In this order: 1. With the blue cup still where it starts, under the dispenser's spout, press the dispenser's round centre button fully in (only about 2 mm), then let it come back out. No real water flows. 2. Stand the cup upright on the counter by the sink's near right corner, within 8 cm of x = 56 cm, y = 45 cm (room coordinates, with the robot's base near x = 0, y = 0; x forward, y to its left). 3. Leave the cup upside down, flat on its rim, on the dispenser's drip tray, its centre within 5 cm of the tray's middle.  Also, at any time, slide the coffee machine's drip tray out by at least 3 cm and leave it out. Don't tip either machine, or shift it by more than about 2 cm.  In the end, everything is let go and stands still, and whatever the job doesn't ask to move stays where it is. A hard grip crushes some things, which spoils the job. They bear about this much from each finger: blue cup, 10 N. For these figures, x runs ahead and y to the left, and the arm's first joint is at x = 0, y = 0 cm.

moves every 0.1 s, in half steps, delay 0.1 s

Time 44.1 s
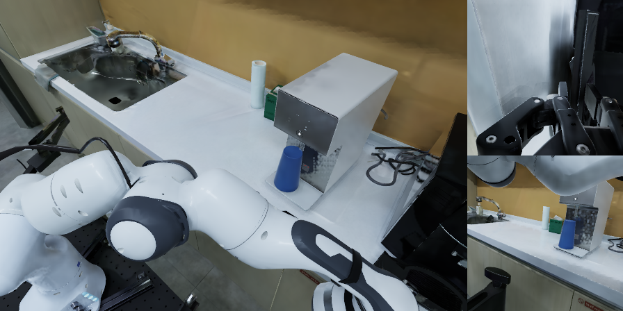C545 R606676309570542558533409527022e466596316

R487502489
R494502497
hold
R501502506
R503502506
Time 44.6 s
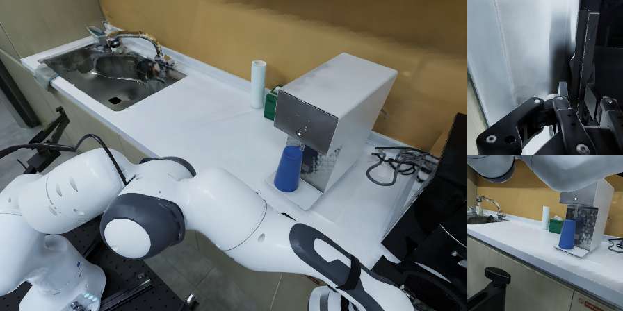C545 R604676306571542557533409527022e465593316

R503502506
R503502506
R503502506
R503502506
R503502506
R503502506
R503502506500500502523
R503500506500500502523
R503502506500500502523
R503500506498498500515
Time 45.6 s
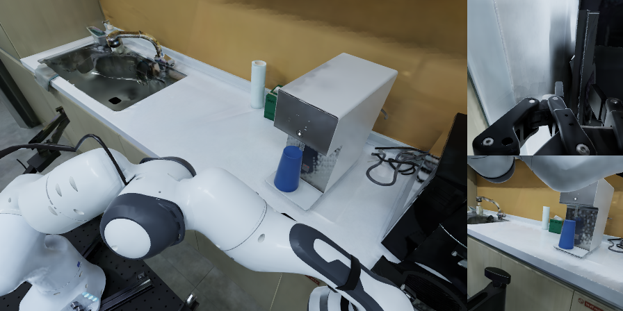C545 R604676306571542557534409526034e465593316

R503500506498498498506
R502498504
R502498502
hold
hold
